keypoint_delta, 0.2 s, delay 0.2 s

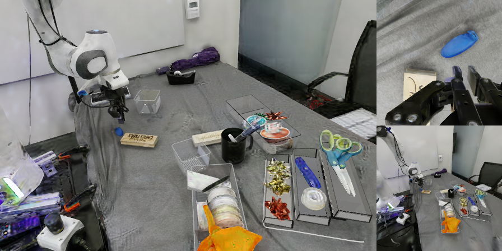R -305 551 871, 1 100 2, 11 -2 99, 11. Camera 618, -4 57 82, 100 7 0

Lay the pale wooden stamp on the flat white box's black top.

R564478438481500440512501552
